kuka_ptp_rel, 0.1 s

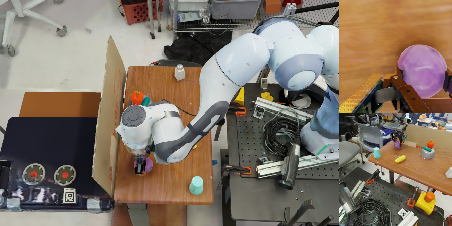R joints 7 40 9 -97 -9 135 20, 650 172 33, -2 -1 -100, 0 100 -1, 48. Camera 517 695 1250, 4 -52 -85, -100 -8 0

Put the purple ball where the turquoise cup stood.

PTP_REL {A1 0.12, A2 0.03, A3 -0.06, A4 0.11, A5 -0.09, A6 -0.13, A7 0.08}
GRIP(79.8)
